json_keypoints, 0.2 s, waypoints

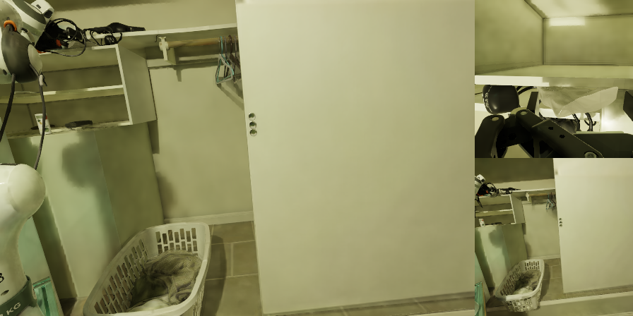R 708 -393 1195, 58 -79 -22, 80 59 0, 87. Camera -608 -104 859, 72 -66 -22, -69 -72 -9
{"arm": {"points": [638.4, -298.5, 1220.9, 664.9, -424.5, 1194.9, 750.9, -361.1, 1194.8]}}

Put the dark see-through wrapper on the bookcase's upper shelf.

{"arm": {"points": [643.2, -308.3, 1223.1, 664.0, -435.1, 1196.0, 752.7, -375.4, 1195.7]}}
